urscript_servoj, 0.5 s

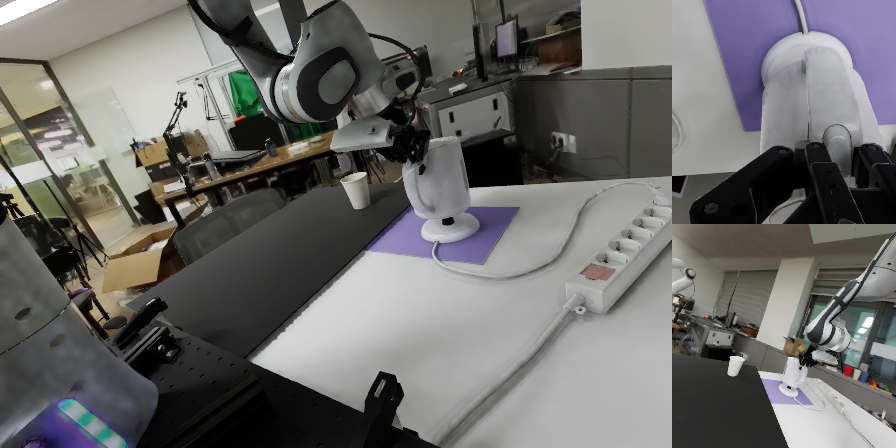R joints -6 29 0 -127 14 182 -11, 642 -89 194, 43 -6 -90, 15 99 0, 19. Camera 26 -420 391, 66 66 -36, 58 -76 -30
servoj([-0.0976, 0.5009, -0.0020, -2.2211, 0.2392, 3.1733, -0.1968])
rq_move(201)

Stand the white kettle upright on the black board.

servoj([-0.4198, 0.4870, 0.3443, -2.2706, 0.1437, 3.1530, -0.4915])
rq_move(255)
